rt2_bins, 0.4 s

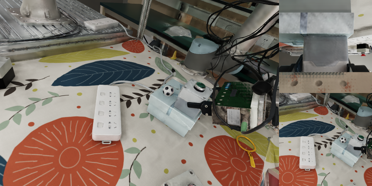R 360 164 114, 10 -86 -50, 99 12 -1, 70. Camera 754 252 368, -65 -46 -61, -69 69 21

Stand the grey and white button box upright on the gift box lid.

0 128 128 129 128 128 128 36
